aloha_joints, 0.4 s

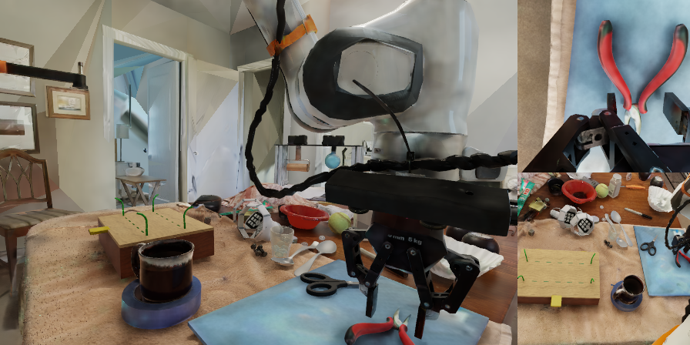R joints -13 28 -18 -120 17 145 -52, 498 -291 38, 0 3 -100, -15 99 3, 46. Camera 166 -401 233, 68 73 -9, 74 -68 3
[-0.228, 0.480, -0.309, -2.095, 0.304, 2.535, -0.909, 0.54]

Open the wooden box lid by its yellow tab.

[-0.198, 0.402, -0.342, -2.112, 0.261, 2.479, -0.873, 0.54]
